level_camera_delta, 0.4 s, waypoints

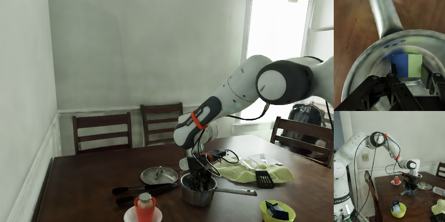R 171 540 839, 24 95 -22, -77 4 -64, 38. Camera 578, 1 22 98, 100 -3 0

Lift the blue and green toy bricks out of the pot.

R492449509500500500462
